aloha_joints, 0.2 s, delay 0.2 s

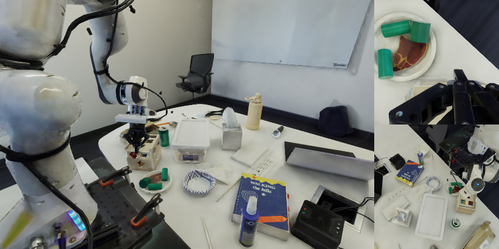R joints 30 30 4 -133 -4 142 -1, 334 234 136, -30 -20 -93, -60 80 3, 0. Camera -3 -463 626, 63 64 -44, 71 -71 -3
[0.524, 0.522, 0.067, -2.325, -0.062, 2.482, -0.015, 0.00]

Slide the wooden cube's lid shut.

[0.530, 0.548, 0.066, -2.305, -0.063, 2.488, -0.007, 0.00]
